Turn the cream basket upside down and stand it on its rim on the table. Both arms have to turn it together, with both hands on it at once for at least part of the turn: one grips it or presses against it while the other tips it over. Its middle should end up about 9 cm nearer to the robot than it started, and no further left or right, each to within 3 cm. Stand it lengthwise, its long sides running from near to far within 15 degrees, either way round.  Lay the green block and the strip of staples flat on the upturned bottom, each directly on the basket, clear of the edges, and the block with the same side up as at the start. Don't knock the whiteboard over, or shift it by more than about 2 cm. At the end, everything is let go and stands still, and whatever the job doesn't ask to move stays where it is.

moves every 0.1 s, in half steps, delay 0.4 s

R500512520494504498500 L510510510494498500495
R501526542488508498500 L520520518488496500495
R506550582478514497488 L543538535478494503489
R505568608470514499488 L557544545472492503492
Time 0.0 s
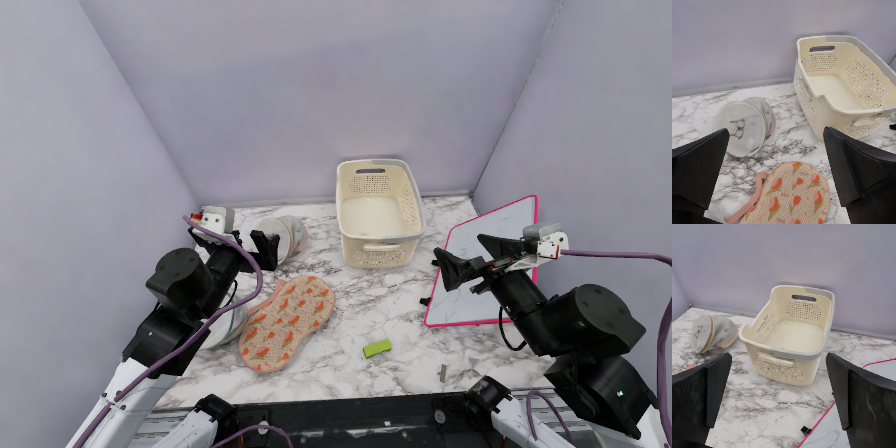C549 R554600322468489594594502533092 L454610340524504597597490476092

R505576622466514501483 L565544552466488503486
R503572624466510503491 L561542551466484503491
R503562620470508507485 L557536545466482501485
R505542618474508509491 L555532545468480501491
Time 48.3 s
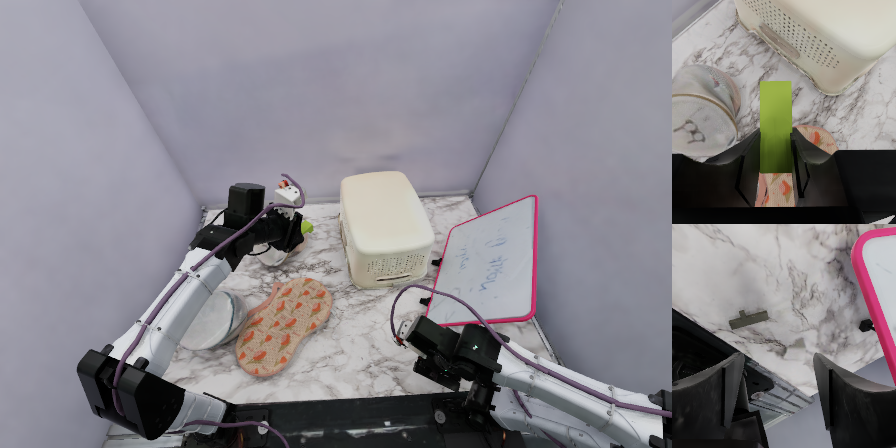C549 R568688290507597525546475585068 L473637359554556562576499435026

R456492521507484522500
R462492521506486520500
R468494521508490516500
R476496519508494512500
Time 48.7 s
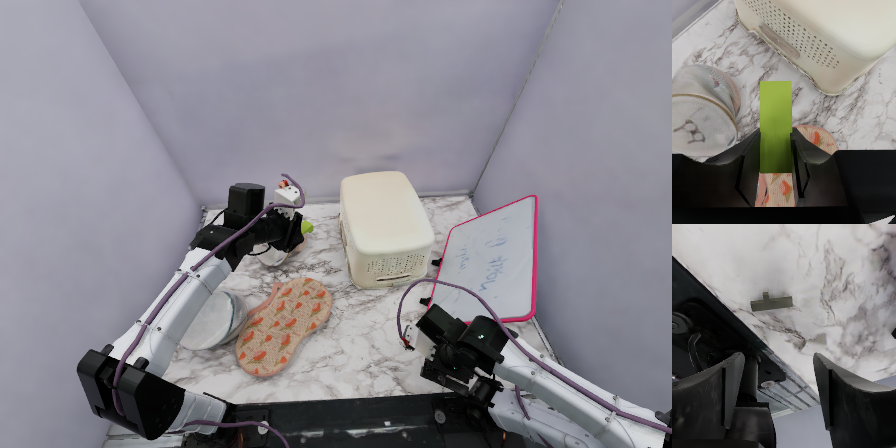C549 R568689286501599511542489590068 L473637359554556562576499435026

R484498516508500508500
R492500510506502504500
R498500506
hold
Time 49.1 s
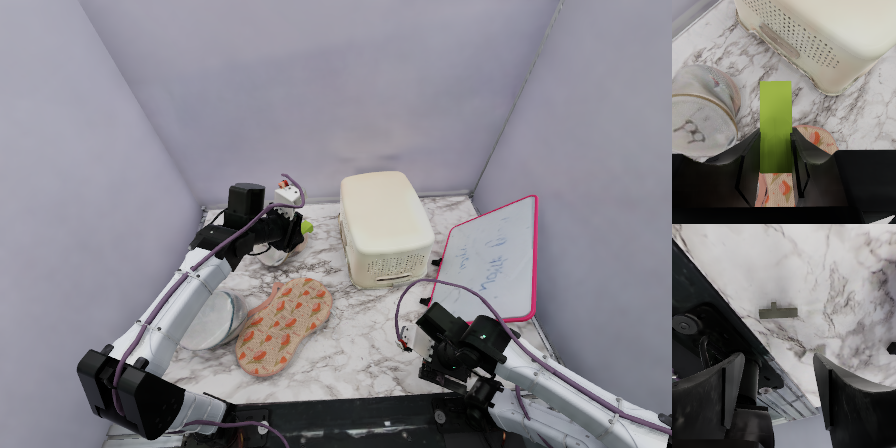C549 R565688287493599511536493593068 L473637359554556562576499435026

R504500500
R506502498
R506502498
R504502498
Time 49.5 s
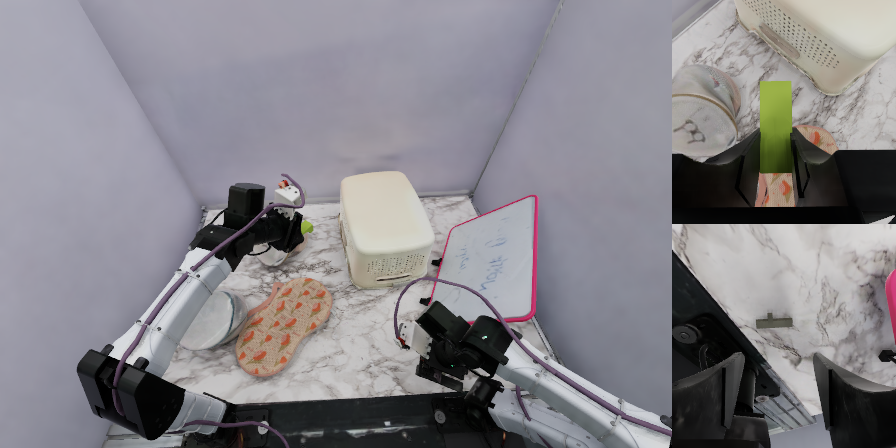C549 R563688289490599513535491593068 L473637359554556562576499435026

R504502498
R504502498
R504502498
R504502498
R504502498
R504502498
R502502498
R502502498
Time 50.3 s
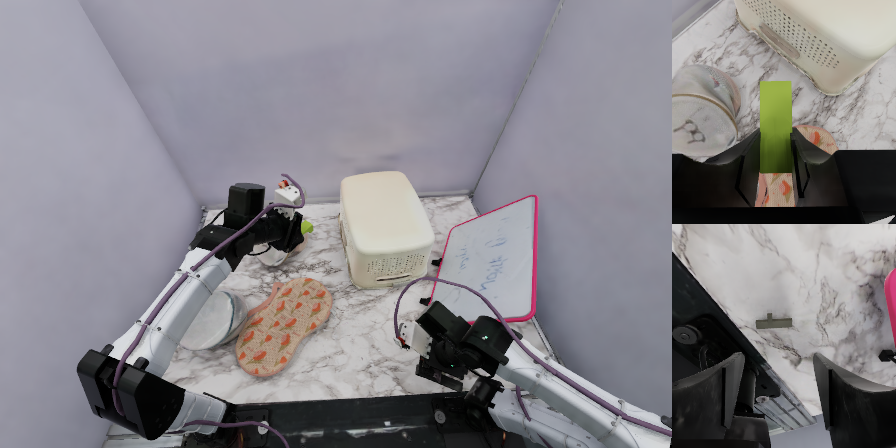C549 R562688289490599514536491593068 L473637359554556562576499435026

R506512496492500494500 L522502505
R508522496488502490500 L542504513
R512544494478502485500 L583506526500496500490
R514560492470504481500 L619516539
R514568492472504483500 L637526547496492502490
R510566494480500490500 L635532551494490502490
R502554498492498500500 L629528551496486502490
R496546500498496506500 L625522551498486500490
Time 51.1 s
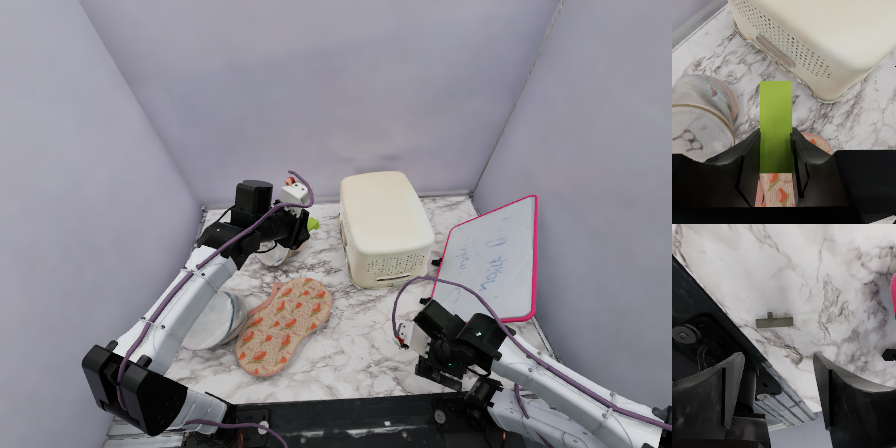C549 R564690288495599509537494593068 L480635360555555563575500434026

R496536500498496504500 L625524549496486502490
R496530498496496504500 L625534545494486502490
R498526496496496504500 L595550538492488506490
R498524494496496504500 L565570526488490508490
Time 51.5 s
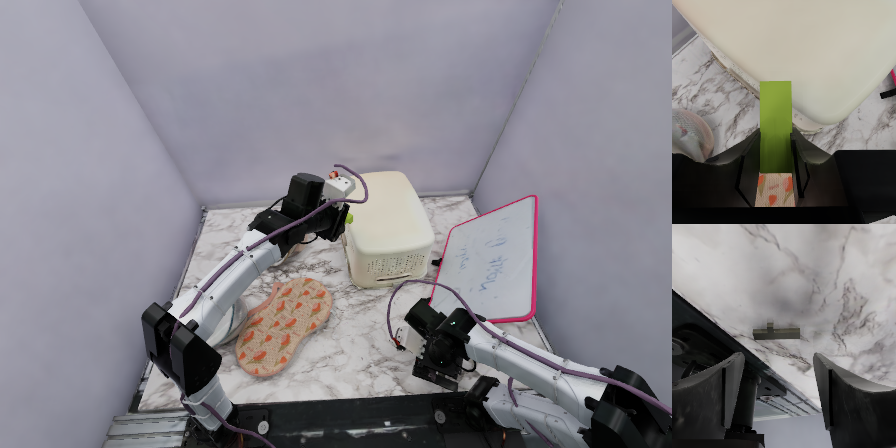C549 R566699287504600498540500592068 L503637367555555563575501434026

R500520492494496502500 L530584519486492510490
R502516492494496502500 L516580520488492510490
R502512492494496502500 L506568514490494508490
R502512492494496502500 L504558508494496506490
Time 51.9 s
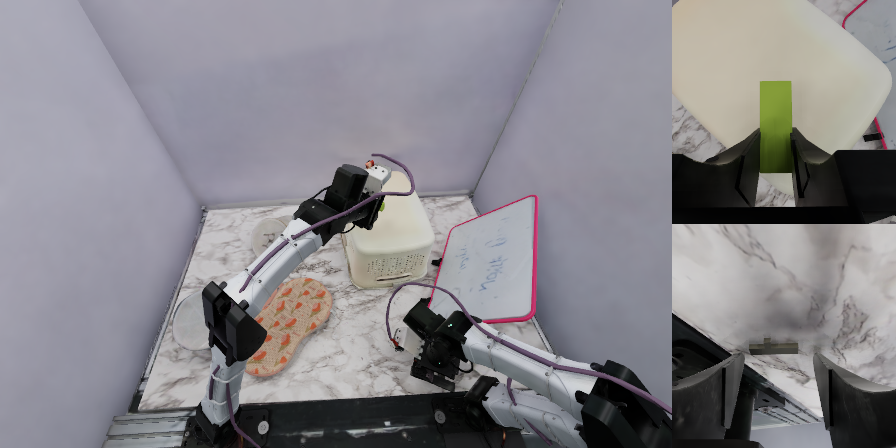C549 R566702288503600500539499592068 L523635374555550566577500436026

R502512492494496502500 L502546504496496504490
R500512492494496502500 L502544502496498504490
R502512492494496502460 L500538498496498504490
R502512492494496502460 L500528498
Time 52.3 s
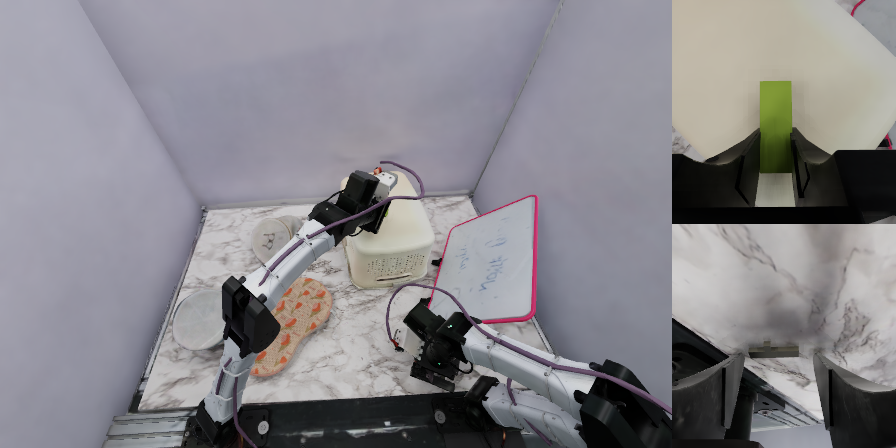C549 R566703288503600500539499592068 L527645377552555566578500438026

R502512492494498502460 L500526498
R500514490494498502460 L500522496
R500512490494498502460 L500520496
R500512490494498502460 L498520496
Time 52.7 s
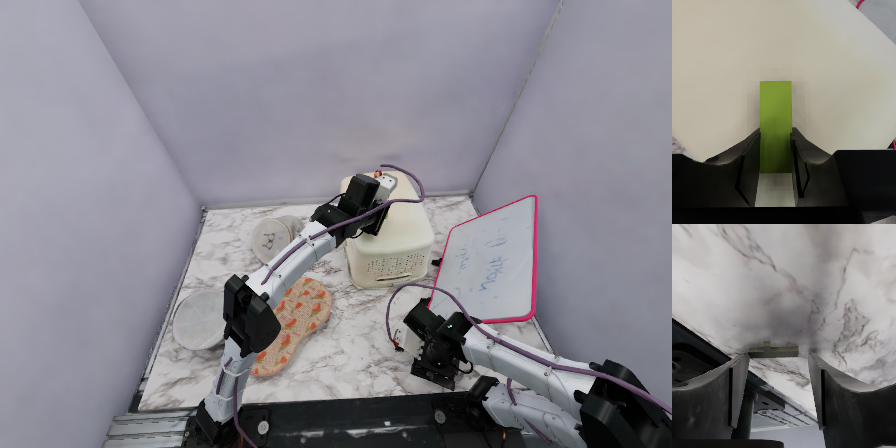C549 R566703288503600500539499592050 L527648378551555566579500438026

R502512490494498502490 L498518496
R502512490494498502490 L500512496
R500512490494498502490 L498512492496500502525
R500512490494498502490 L498512492496500504525
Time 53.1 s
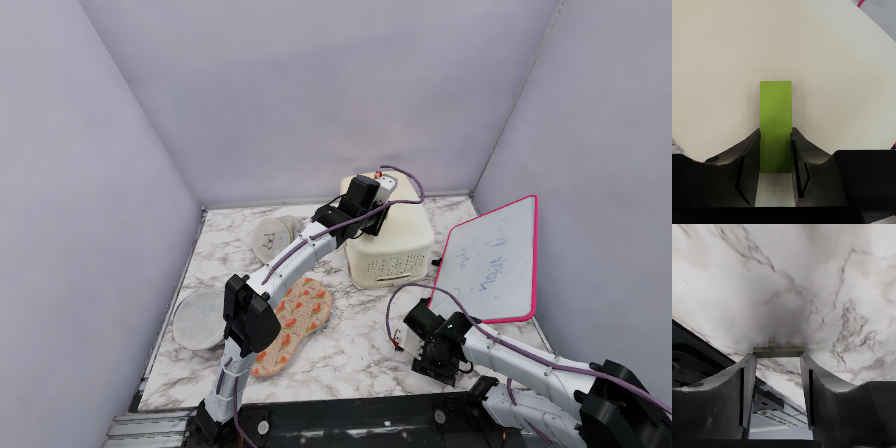C549 R566703288503600500539499592043 L527649378551555566579500439026

R502512490494498502490 L498512492494500504524
R500512490494498502490 L498512490494502504500
R500512490494498502490 L498510490494502504500
R500512490494498502490 L498510490494502504500
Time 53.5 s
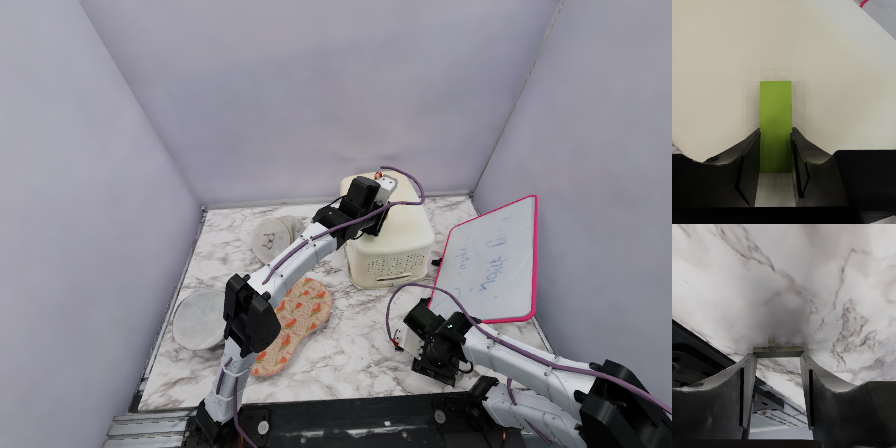C549 R566703288503600500539499592043 L527649379551554567580501440037

R502512490494498502490 L498510490494502504500
R502512490494498502490 L498510490494502504500
R500512490494498502490 L498510492494502504500
R500504492494498502490 L494492486
R498494492494498502490 L488476482
R494476496494500502490 L463448477500506500500
